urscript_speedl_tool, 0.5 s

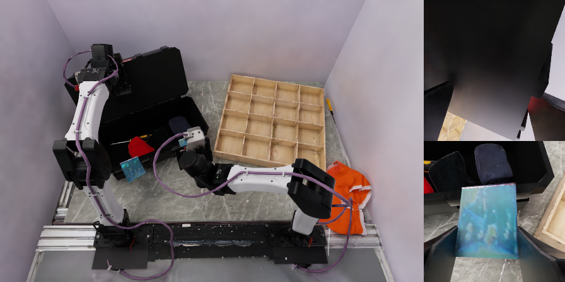R -65 808 447, -31 34 89, 94 -1 33, 65. L -320 686 700, -23 67 70, -21 -74 64, 87. Camera 956, 1 86 52, 100 -1 0

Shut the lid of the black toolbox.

speedl(in_tool([0.000, 0.000, 0.000, 0.00, 0.00, 0.00]), a=5) # right
rq_move(126) # right
speedl(in_tool([0.000, 0.004, -0.001, -0.02, 0.01, -0.01]), a=5) # left
rq_move(9) # left
